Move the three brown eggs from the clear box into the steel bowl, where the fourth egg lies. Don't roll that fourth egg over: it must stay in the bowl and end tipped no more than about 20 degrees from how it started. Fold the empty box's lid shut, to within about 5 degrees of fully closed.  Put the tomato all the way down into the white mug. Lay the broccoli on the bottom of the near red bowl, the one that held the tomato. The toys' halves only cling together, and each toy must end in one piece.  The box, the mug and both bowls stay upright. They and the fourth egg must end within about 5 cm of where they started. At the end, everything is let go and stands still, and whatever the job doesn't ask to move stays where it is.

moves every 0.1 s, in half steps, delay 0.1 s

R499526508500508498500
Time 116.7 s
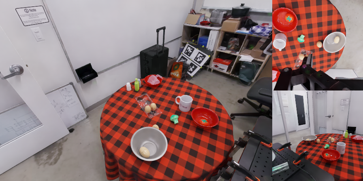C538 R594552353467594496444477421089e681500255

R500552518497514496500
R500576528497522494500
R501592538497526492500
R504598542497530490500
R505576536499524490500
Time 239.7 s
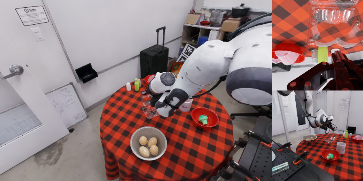C538 R505653434476574562407500463000e567539323

R501498496
R503498496
R503498496
R503498496
R503498496
R503498496
R503498496
R503498496
R503498496
R503498496
R504498497
R504500497
R504500497
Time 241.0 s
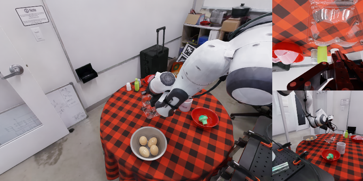C538 R505652434476574562407500463000e567539323

hold
hold
hold
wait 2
R508508483
R515516464496500499500
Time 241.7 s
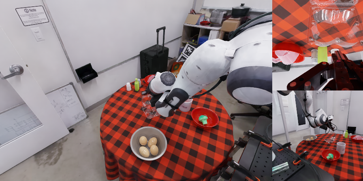C538 R506653433476575562407500463000e567538323

R523522443483500492500
R527522430472500490500
R529526430460500485500
R528526434453500482500
R526528450455500484500
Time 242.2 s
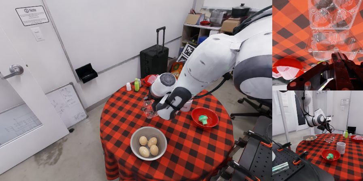C538 R510660420483586548407501464000e569533323

R524532465460500485500
R524550467475498491500
R522564467487498494500
R517560474496500497500
R515566478
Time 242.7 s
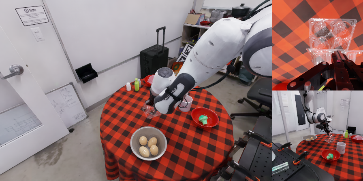C538 R514667411488594531407500463000e574528329

R510562487
R509556495
R508552499504502503500
R503538506504504503500
R501534508504504503500
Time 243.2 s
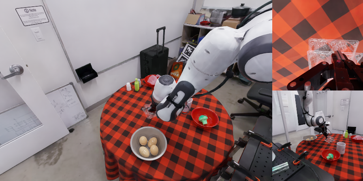C538 R516675406489595529408501461000e573531329

R499530510504504503500
R500530512507504505500
R499532510507506505500
R501534510504506503500
R501534508504506503500
